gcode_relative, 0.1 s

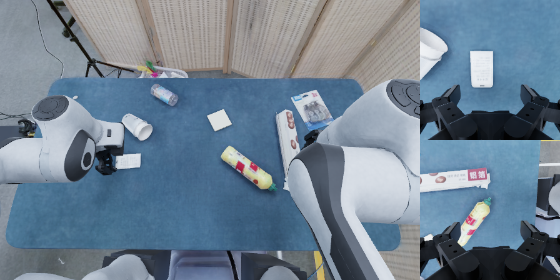R 322 -244 302, -2 0 -100, -100 -3 2, 85. L 374 321 134, 0 0 -100, -99 -15 0, 85. Camera 169 -13 856, 37 3 -93, 7 -100 0

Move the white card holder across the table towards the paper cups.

T2 G91 G1 X-0.1 Y0.4 Z-0.1
